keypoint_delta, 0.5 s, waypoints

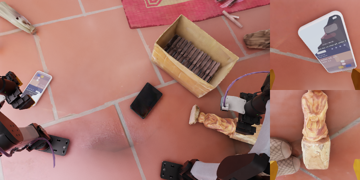R 470 668 153, 12 99 -5, 31 1 95, 92. L -375 775 253, 24 96 13, -64 6 76, 92. Camera 857, 9 93 34, 99 -10 0

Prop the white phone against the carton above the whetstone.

R500500500499500496502500504 L498555486440492498507503569
